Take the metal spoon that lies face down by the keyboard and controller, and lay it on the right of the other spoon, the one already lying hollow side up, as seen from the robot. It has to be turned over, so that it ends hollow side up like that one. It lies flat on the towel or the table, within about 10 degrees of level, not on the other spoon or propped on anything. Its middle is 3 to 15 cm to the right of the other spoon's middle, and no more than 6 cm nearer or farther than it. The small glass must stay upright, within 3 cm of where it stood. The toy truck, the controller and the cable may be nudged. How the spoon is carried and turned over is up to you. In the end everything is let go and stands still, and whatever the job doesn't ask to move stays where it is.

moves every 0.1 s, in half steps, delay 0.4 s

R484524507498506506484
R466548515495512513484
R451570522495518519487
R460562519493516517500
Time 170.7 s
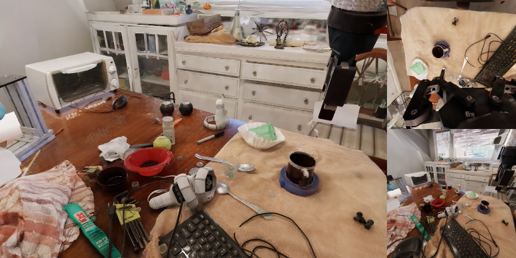C531 R561550349507598518458519412084e668458301

R462566522492518516487
R458568520493520519486
R453576522492522521489
R465560519494516515500
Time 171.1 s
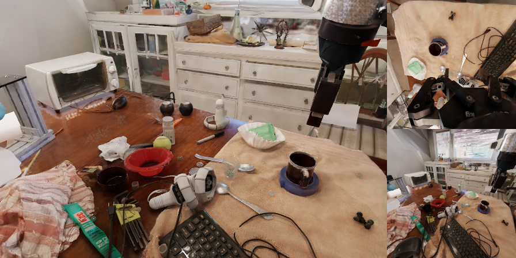C531 R556557351502599517453516413069e664457303

R467566517493514512490
R465570519495514513489
R460580521494516515491
R470564516495514513500
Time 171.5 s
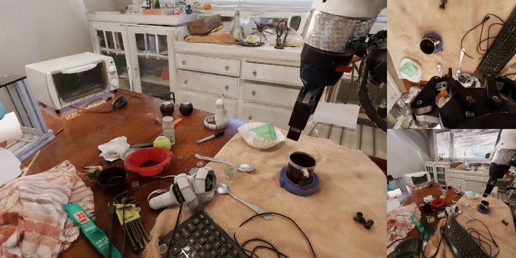C531 R550567353495599514445509417056e658456307

R473570515496512509493
R473576515497510507493
R472586517499508508495
R479568515500506506500
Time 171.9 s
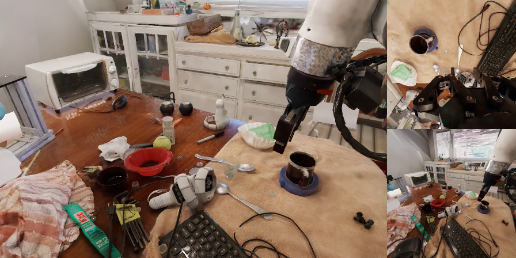C531 R546577355490599512440504420045e650456311

R480574514500504504496
R480578514
R480582514
R480570512
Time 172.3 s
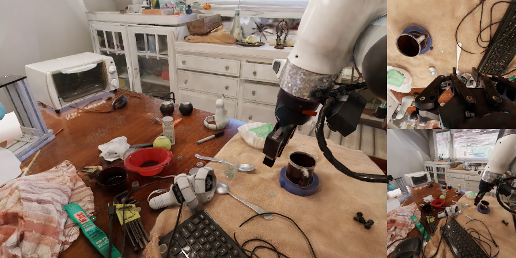C531 R543588356488599510438500422038e641456317

R481564510
R480552512
R482546512
R484540513
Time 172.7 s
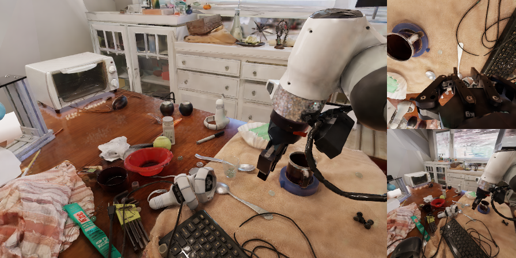C531 R542599357487599511437501422034e633458324

R484534513
R485526511
R485522511
R486520509
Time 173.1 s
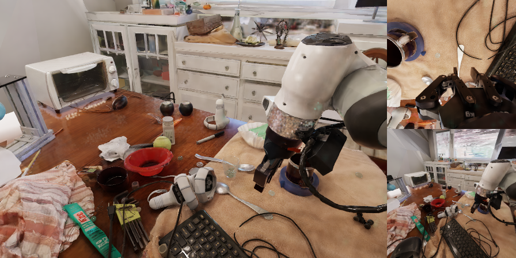C531 R541607357488599511437500422034e626461329

R486520508
R487520506
R487514506
R487508506
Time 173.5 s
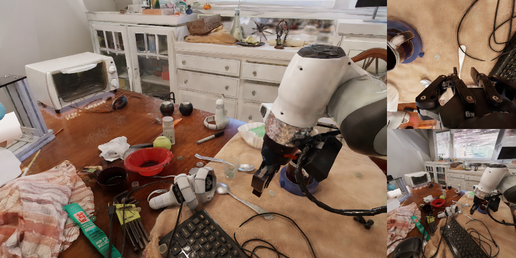C531 R540611358488599510437500422034e623463332

R487502506
R487498506
R487498506
R492498505
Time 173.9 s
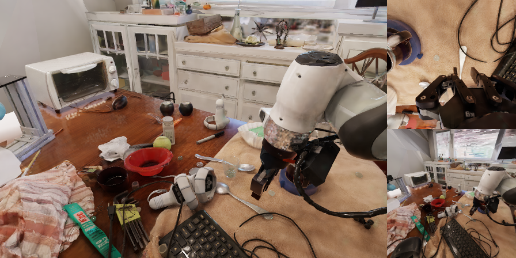C531 R540613358488599510437500422034e621464333

R495500502
hold
hold
hold
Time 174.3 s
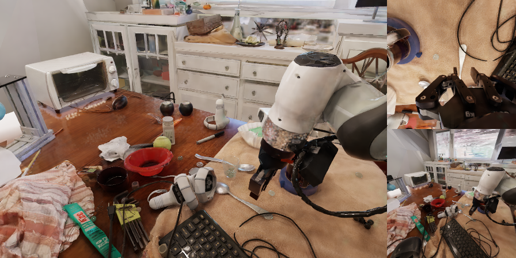C531 R539613358487598511437500423034e620464333

hold
hold
R497520503
R492542505
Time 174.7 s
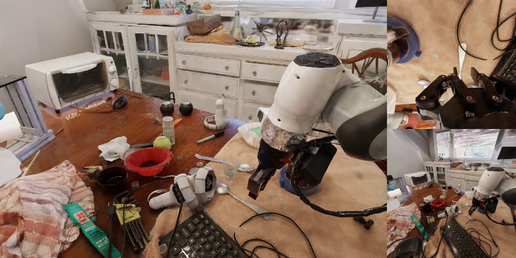C531 R539613358486598511437500423034e619465334

R492540505
R489550506
R487548506
R486544508
R488534504
R490530503
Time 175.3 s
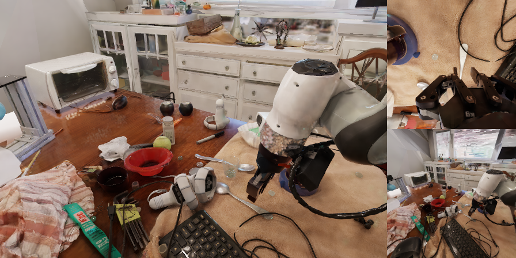C531 R538618359486598511437500423034e616467335

R493524502
R495518502
R496516500
R497516501
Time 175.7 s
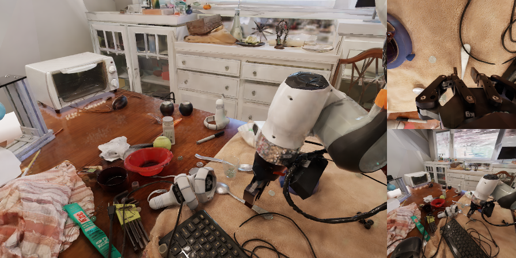C531 R537624360486598511437500423034e611470337

R497518501500500500491
R497520501500500500491
R498516499500500500493
R502518501499502497475
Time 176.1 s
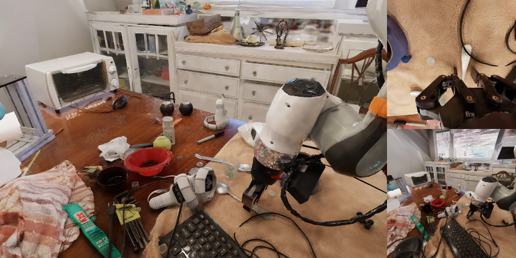C531 R537626360486598511437500423034e608472338

R504518501499502497475
R504518501499502497476
R506518502499502497485
R507518503500500496489
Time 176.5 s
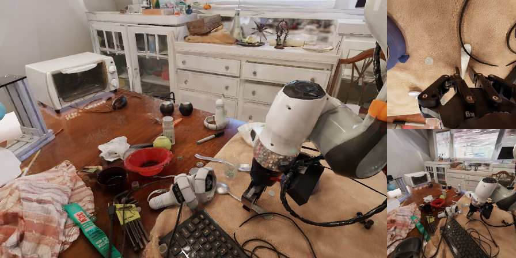C531 R536627360485598511437500422024e607472338

R507518503500500496489
R507518503500500496489
R507518503
R507518503
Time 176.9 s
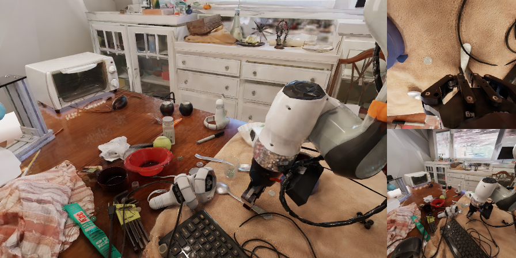C531 R535626360485598511437499422010e607472338

R507518503
R507518503
R507518503
R507518503
R507518503
R507518503
R507518503
R507518503
R507518503
R507518503
R507518503
R507518503
R507518503
R507518503
R507518503
R520504510500492496490
R532492517500482496490
R544490524500474496490
R557488531500470496490
R556476522507476483490
R550466509515484472490
R549458495524490460490
R539448489528492455490
R526442489533494455490
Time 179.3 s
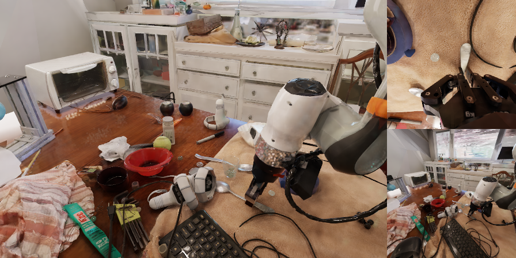C531 R538626364485598510446500416010e609472339

R520438493533494455490
R514440497532494457490
R513442501531494458490
R510448502531492458490
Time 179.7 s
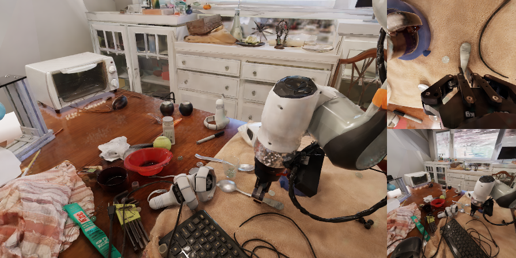C531 R544623363505598522452521415010e610470335

R508456501531490458490
R505464498530488456490
R503470497530488456490
R501474496528486455490
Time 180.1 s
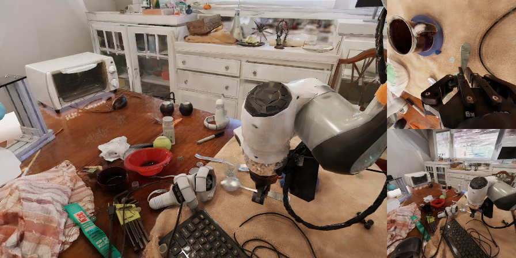C531 R546617363525590537463544418010e608470329

R501474496527486457490
R500474496526484456490
R499472497526482454490
R497470497524480454490
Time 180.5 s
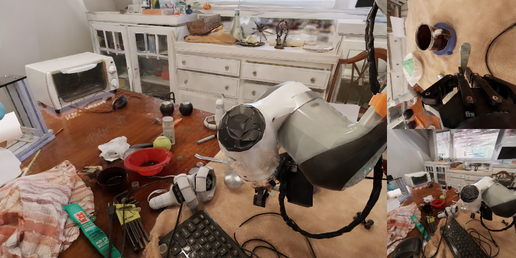C531 R548612363539576552479563425010e602473325

R498470495523480453490
R498470495523480453490
R498468495521478452490
R498472495521478452490
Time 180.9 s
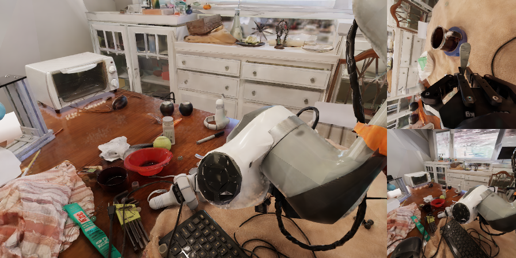C531 R548610364548558566499576435010e595479321

R500474496521478452490
R500476496521476452490
R500478496520476454490
R501480496520474454490
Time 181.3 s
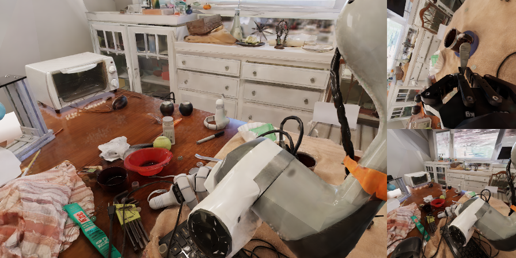C531 R548607364549538578522581446010e588486317

R501478496520474454490
R501478496518474453490
R503478497517474455490
R506482496511482466490
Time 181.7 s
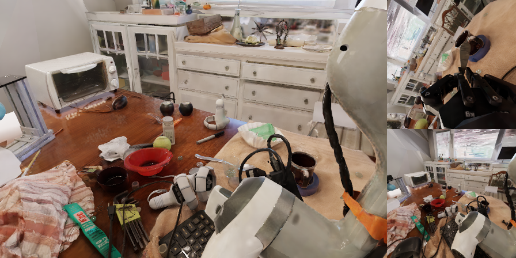C531 R547606363543519588545580461010e583493312

R510486495505492476490
R512488496500498483514
R513488499497502486505
R513488499496502488506
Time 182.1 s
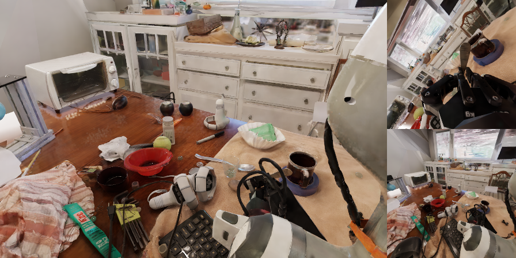C531 R546605364532502595563574477010e580498308

R513486499497502490500
R511486498498502493500
R510486497
R508486497
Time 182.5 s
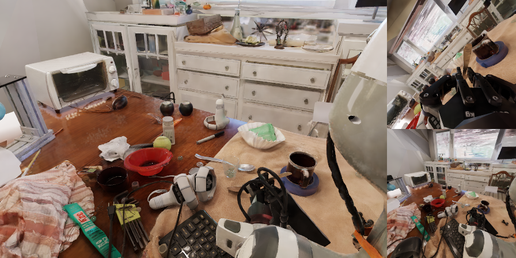C531 R546605363530500595566572479015e580499306

R506488496
R506492496
R504494495
R504500495
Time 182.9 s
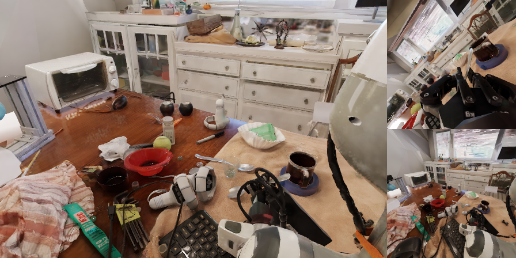C531 R547604364530499595569569479016e580499306

R503502497
R503504499
R502502501499502502484
R502500501499502502484
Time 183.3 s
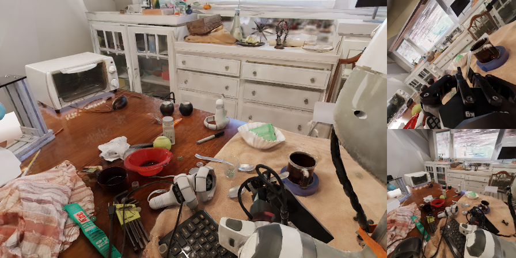C531 R547603363530499595569569479016e581497306

R502500501499502502486
R499500502499502502495
hold
hold
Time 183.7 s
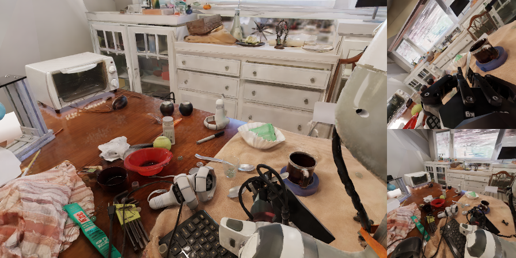C531 R548603363531500595569569478004e581497306

hold
R501468503497508514497
R502434505495514528497
R505420510494518543497
R507416516493518551497
R513434528492516553497
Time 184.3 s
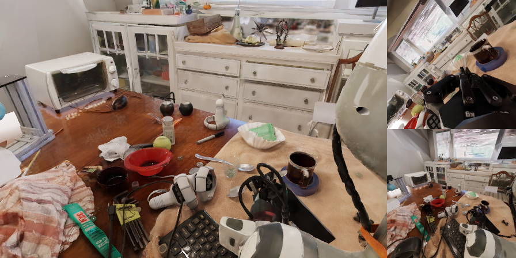C531 R548602363532500595568570477003e582495307

R514454540492514555497
R517476556489512556497
R519488567489512556497
R520502581486510552497
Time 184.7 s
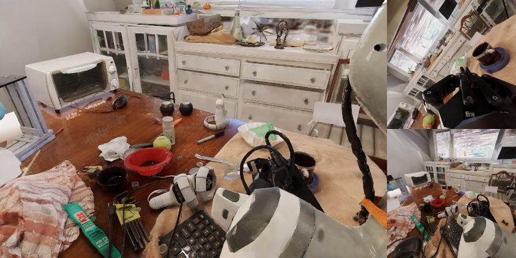C531 R547590365540509591550581470003e588486310

R519512589483508549497
R514514574487504540497
R509520576486502535497
R504528579487500534497
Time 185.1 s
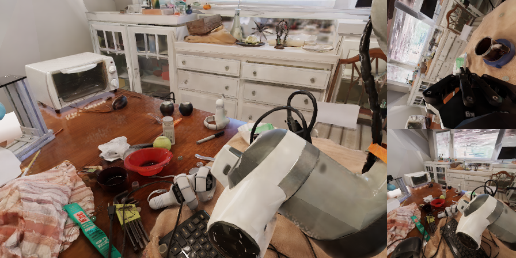C531 R549586374543525587525589462003e596477316

R502534584488498532497
R497540589485498533497
R495544590483498532497
R493542585483498532497
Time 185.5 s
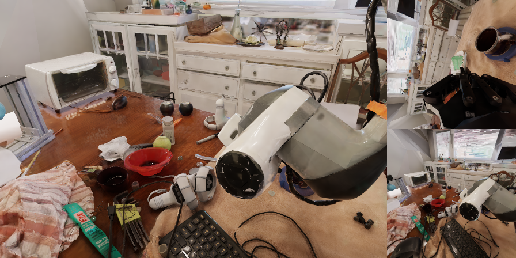C531 R552589385541540582506588454003e603472322

R488548581484498530497
R483554577484496530497
R480560574483496528497
R474570572482496530497
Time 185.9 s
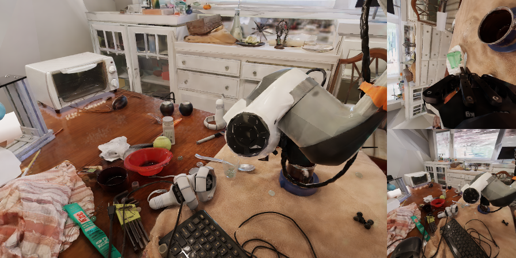C531 R552595398536553577492583446003e607470328

R471580570480496529497
R466582564481496527497
R461584556482496525497
R458580546482496525497
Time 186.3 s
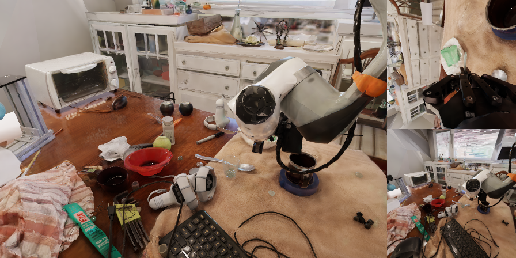C531 R551602409527566570480575437003e608471334

R459574538485494522497
R464562531489494517497
R471556525494496510497
R478550519498496506497
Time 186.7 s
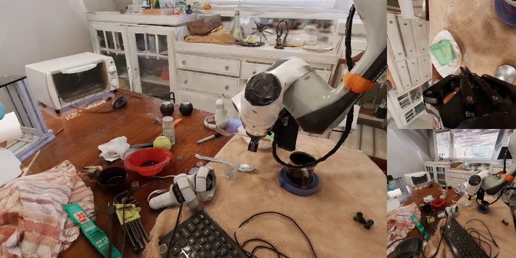C531 R549611415517577561470563429003e608473340

R480548514
R482544512503496503497
R484538513504496501497
R486536514504494501497
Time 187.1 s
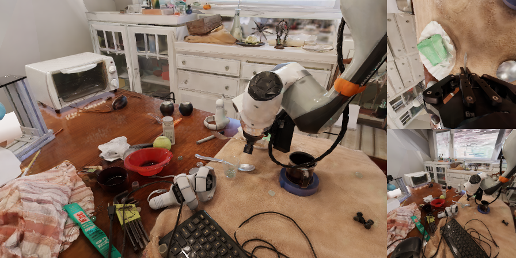C531 R547617418512582557466557425003e606477345

R486534514504494501497
R486536514504494501497
R486534514
R486528514
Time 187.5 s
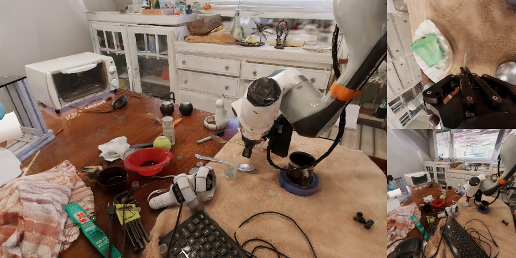C531 R546621418511582557465557425003e604479346

R486524514
R486520514
R487518512
R487518512
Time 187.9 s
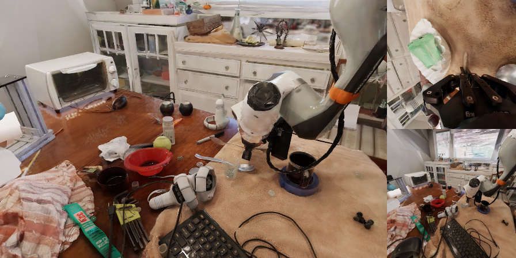C531 R546623418511582557465557425003e603480347

R489518511
R492514505
R493508502
R496500500
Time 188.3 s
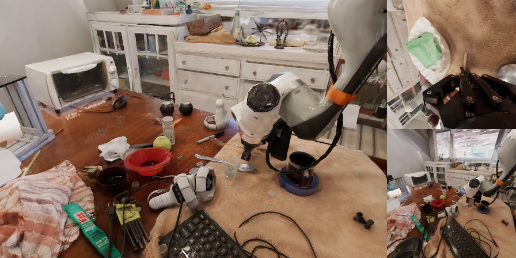C531 R545624419510581557466557425003e602481347

hold
hold
hold
R503498499
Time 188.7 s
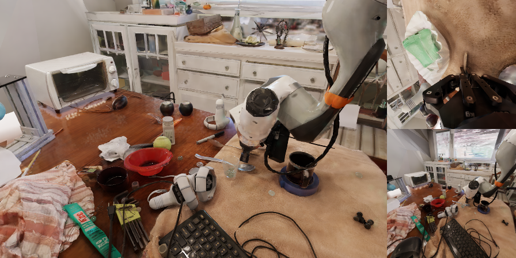C531 R544626419509581558467558425003e600483347

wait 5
R503498499498502499514
R503498499498502499508
R503498499498502499508
R503504493
R501506492
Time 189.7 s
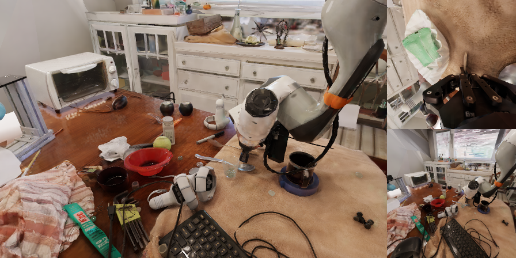C531 R544626420509581558467558425003e600483347

R503504493
R502504494
R503504497
R503504497
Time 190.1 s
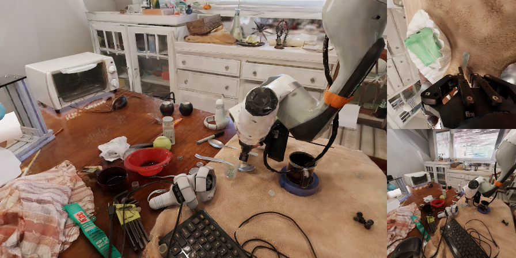C531 R544625420509581558466558426011e600482347

R503502497
R503502497
R502500494485500505512
R501496492472502511512
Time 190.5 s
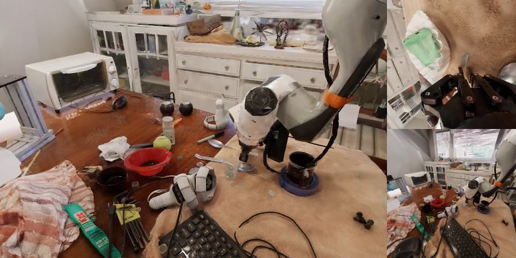C531 R544625420510581558466557425011e600482347

R498490489459504516517
R497488486453502520508
R497466486453502520510
R499444487455500521500
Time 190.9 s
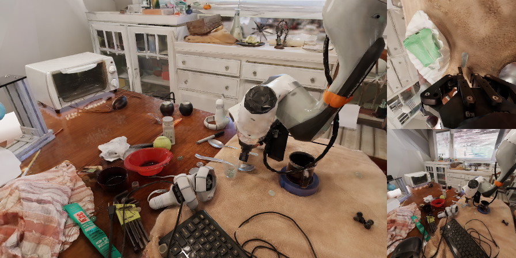C531 R544625420510583554465554423022e602482349

R504404489455500521500
R513372488457498522500
R538352478464498516500
R562344468470498510500
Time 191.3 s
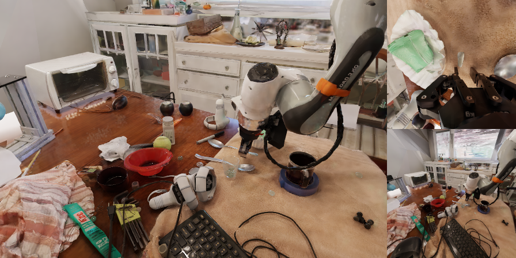C531 R543624418502595530459528414033e611479355

R589358449481498504500
R606374436492498499500
R589416447
R566448462505498493500
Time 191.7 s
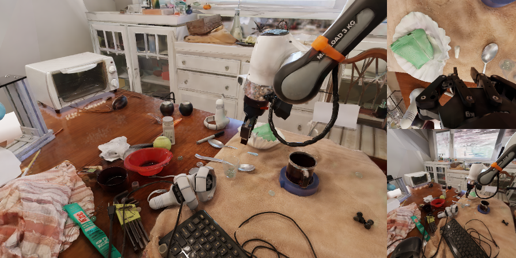C531 R544606417490599508456502410033e625472355

R542472480505500493500
R525486490
R515490499
R512490502
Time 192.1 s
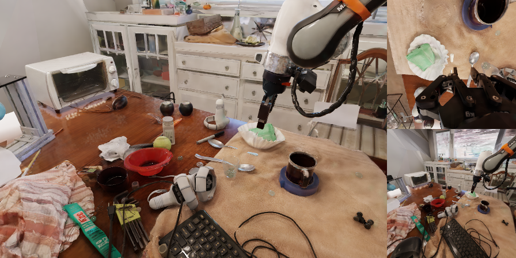C531 R554592410489599503457498410033e634463344

R509488504
R507488503
R506492502
R504496501
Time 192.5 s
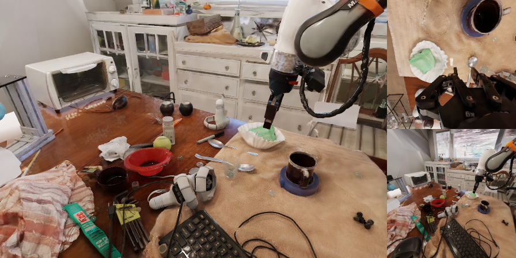C531 R556592408490599503457499410033e635461340

hold
hold
hold
hold
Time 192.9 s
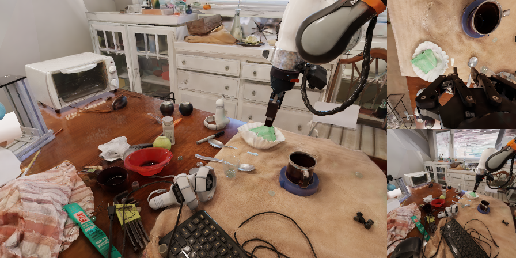C531 R557590409491600504457500410033e635461339

hold
R496502499
R496502499
R496502499
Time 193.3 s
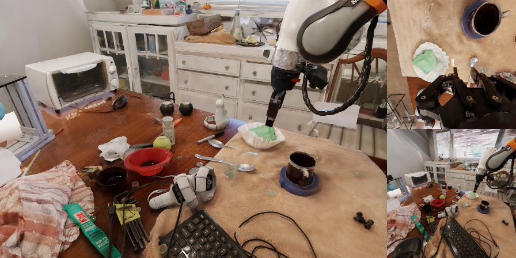C531 R557590409491600504457500410033e635461339

R496502499
R496502499
R496502499
hold
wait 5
